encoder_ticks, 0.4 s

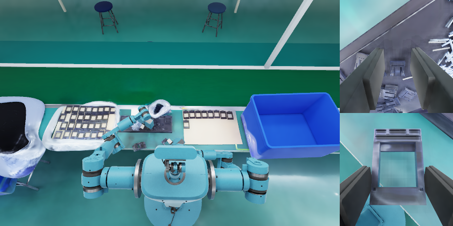R joints 127 -95 4 101 11 -82 -130, 344 41 45, 40 41 -82, 71 -71 0, 51. L joints -126 -84 149 -86 -34 100 152, 505 233 28, 0 0 -100, 52 86 0, 25. Camera -166 12 1403, 51 2 -86, 2 -100 -1
3497,971,2089,3196,2178,1117,570,51,610,1090,3743,1072,1663,3189,3782,25

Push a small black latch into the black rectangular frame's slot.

3497,971,2089,3196,2178,1117,570,40,611,1088,3744,1078,1666,3184,3785,24
